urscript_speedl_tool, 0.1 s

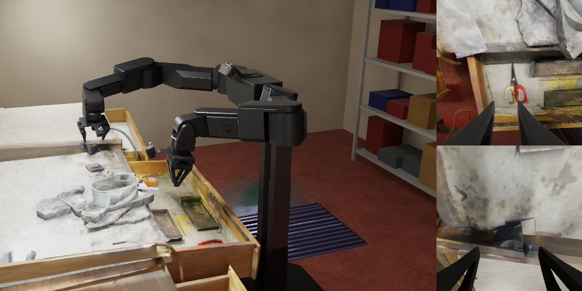R -506 656 1879, -13 96 24, -89 -1 -46, 70. L -126 603 1342, -18 98 -6, -29 0 96, 27. Base. Camera 739, 0 34 94, 100 0 0

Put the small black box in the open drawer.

speedl(in_tool([0.002, 0.004, -0.001, -0.01, 0.01, 0.03]), a=5) # right
rq_move(77) # right
speedl(in_tool([0.000, 0.000, 0.000, 0.00, 0.00, 0.00]), a=5) # left
rq_move(182) # left
set_base([0.000, 0.000, 0.00])
